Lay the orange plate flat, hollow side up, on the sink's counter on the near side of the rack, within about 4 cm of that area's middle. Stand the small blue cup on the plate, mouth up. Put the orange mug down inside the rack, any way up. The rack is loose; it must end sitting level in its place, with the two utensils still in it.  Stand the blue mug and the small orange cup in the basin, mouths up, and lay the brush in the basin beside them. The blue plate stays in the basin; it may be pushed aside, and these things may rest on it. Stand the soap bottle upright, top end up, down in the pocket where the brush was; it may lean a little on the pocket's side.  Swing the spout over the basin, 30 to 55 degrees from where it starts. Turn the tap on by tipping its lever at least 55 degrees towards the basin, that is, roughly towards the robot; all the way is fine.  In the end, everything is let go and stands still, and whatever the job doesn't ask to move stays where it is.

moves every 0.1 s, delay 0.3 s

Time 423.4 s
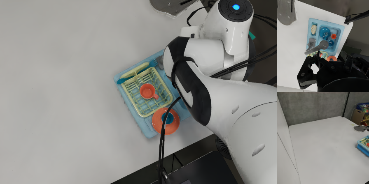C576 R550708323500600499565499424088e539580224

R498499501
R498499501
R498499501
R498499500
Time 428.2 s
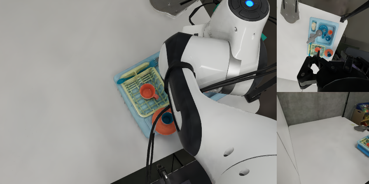C576 R547688314500600500565500424088e530572208

hold
hold
hold
hold
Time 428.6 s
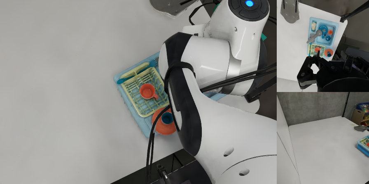C576 R547688314500600500565500424088e530572208

done
